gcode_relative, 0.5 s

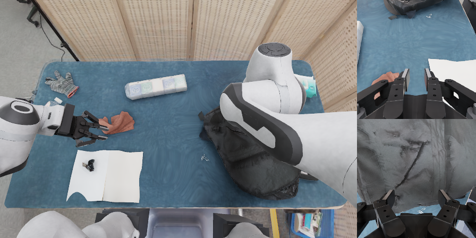R 415 -206 184, -18 -8 -98, -92 -33 20, 72. L 348 317 162, 5 -70 -71, -100 -7 0, 26. Camera 157 8 853, 36 4 -93, 7 -100 -1

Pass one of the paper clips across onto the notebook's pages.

T1 G91 G1 X-44.4 Y48.6 Z-21.4 A0.2 B-4.2 C-24.5 S50.7
